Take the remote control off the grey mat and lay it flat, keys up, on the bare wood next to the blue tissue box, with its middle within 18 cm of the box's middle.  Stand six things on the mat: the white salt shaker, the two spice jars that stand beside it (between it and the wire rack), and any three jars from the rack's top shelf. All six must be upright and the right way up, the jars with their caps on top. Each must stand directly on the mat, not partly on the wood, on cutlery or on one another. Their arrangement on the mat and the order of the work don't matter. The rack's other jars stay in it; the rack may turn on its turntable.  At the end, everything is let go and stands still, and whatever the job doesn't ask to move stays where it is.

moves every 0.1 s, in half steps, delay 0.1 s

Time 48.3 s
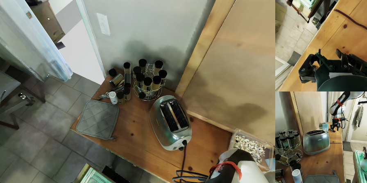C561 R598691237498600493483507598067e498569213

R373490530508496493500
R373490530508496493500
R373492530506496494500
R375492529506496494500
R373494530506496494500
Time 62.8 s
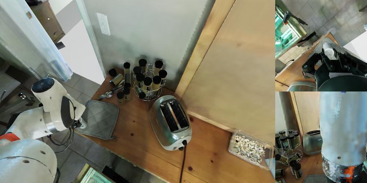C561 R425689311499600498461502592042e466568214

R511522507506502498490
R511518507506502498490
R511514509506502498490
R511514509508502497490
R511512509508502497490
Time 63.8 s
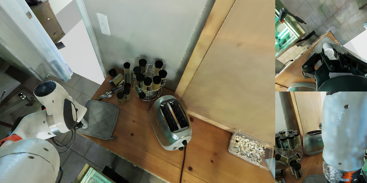C561 R426693311500600500461500592042e466568216

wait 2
R500502500
R500504500
R500504500500500500526
R500504500500500500526
R500502500500500500526
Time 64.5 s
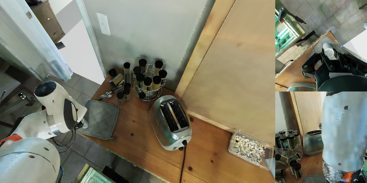C561 R426693312500600500462500592045e466568216

R500502500500500500519
R500502500498500501511
hold
hold
hold
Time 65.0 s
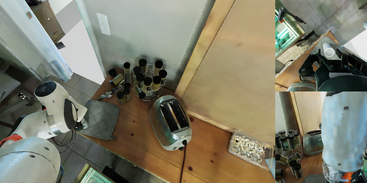C561 R426693312500600500462500592068e466568216

hold
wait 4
R498476501
R498454501
R511432501
R525416500
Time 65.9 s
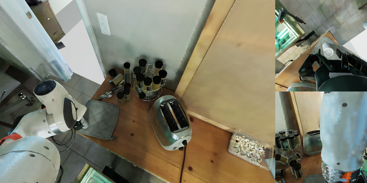C561 R426691313500600500462500592068e466568216

R552430506
R570450508
R580472518
R580486526
R577494535497498505500
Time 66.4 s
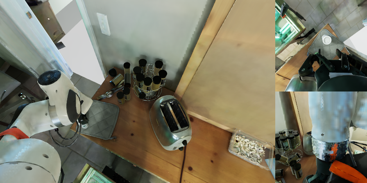C561 R437682317502600501463499593068e466567212

R573498543497496503500
R568500553497496503500
R565502561497494503500
R562504566497494503500
R563506570497494503500
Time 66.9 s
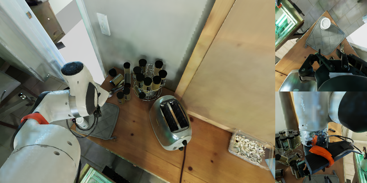C561 R452682326501600501464499593068e469567218

R563506570497494503500
R562506572497494503500
R561506570496494501500
R555506564496494501500
R539504548496494501500
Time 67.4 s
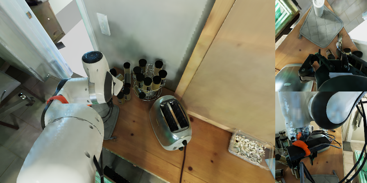C561 R465683339501600502464499593068e475569228

R532506538494494502500
R527506529494494502500
R523506526496494501500
R522506520496494501500
R518506515496494501500
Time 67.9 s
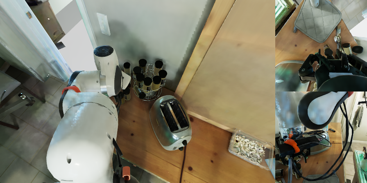C561 R472685346500600502464499593068e480571236

R509502509496494501500
R507502508496494501500
R507504508496494499500
R509506508496494499500
R511508507496494499500
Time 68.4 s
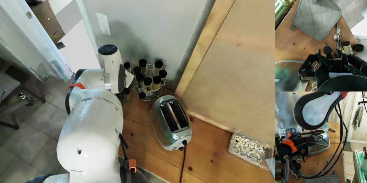C561 R475686349500600502464499593068e481572239

R508506504496496501500
R505502503
R500500500498494501500
R497498499498494501500
R497498497498494501500
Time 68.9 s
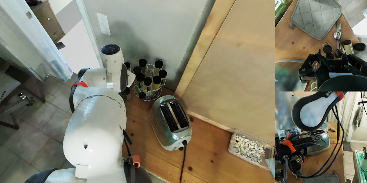C561 R477687350500600501464499593068e482573240

R497496499498494501500
R497496497
R497498497
R497498497
R497500497
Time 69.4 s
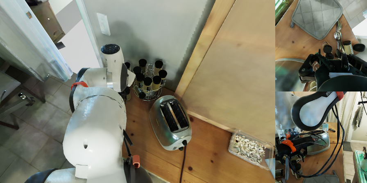C561 R477687350500600501462499592068e482573240

R496500499
R496500499
hold
hold
hold
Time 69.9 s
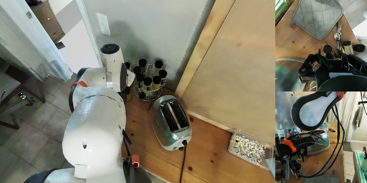C561 R476687350500600500461500592068e482573240

hold
R500510500
R500522500
R500522500
R499526503
R499524504
R499524504
R500522506
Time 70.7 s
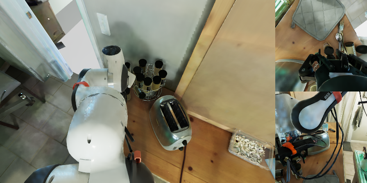C561 R476690349499600498461502592068e483574242

R501522508
R501524508
R503524508
R502520506505500496500
R504514505505500496500
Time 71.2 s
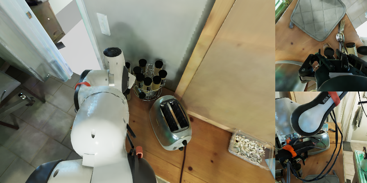C561 R476693349498600497461502592068e483575244

R504510505505500496500
R504506507507500496500
R504506507507500496460
R504506507507500496460
R505506503505502496460
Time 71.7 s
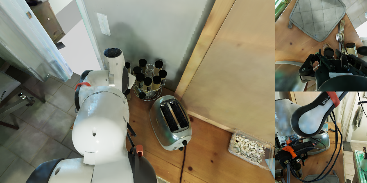C561 R476694350498600498461501592060e484575244

R504506499503502497460
R503504497501502497460
R503502495501502497460
R503502495502502499460
R503502495500502500460
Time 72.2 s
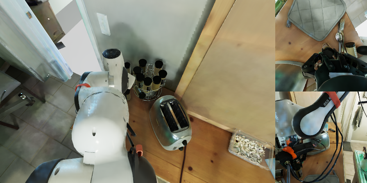C561 R476694350500600500461500592044e483575244

R503502495
R503502495
R503502495
R503502495
R503502495
R503502495
R503502495
R503502495
R503502495
R503502495
R503502495
R503502495
R500484494
R497466491
R488442483
R478418473
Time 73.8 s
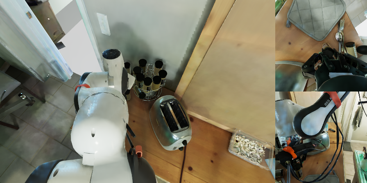C561 R476694350500600501462499592044e483574243

R460422450
R443434430
R432456415
R428470406
R430478405
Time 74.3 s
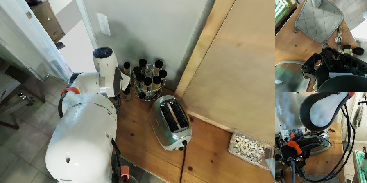C561 R470686343501600501462499592044e478571234

R433480406
R434482410
R433482413
R432482415
R432482417
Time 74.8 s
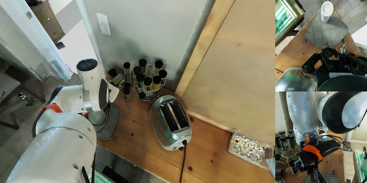C561 R459686328501600498461502592044e472568222

R433482419
R434482421
R437486426
R442490435
R450492445
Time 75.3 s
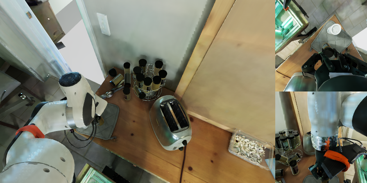C561 R448686313501600498461502592044e467567210

R465490465
R475500481
R480508492
R482514496
R480514498
